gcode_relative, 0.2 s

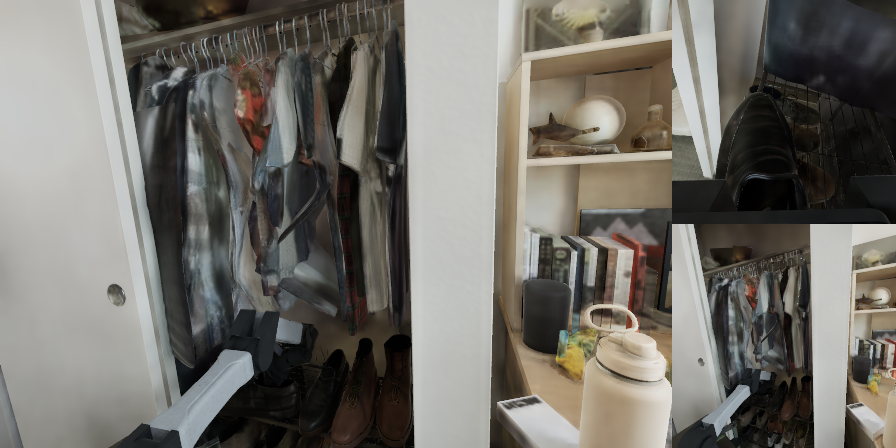R 484 313 -160, -21 86 -47, 90 36 26, 27. Camera -111 -440 492, 79 59 -18, 59 -80 -6

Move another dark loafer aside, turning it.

G91 G1 X-0.8 Y-3.6 Z15.5 A0.0 B0.2 C0.3 S26.7
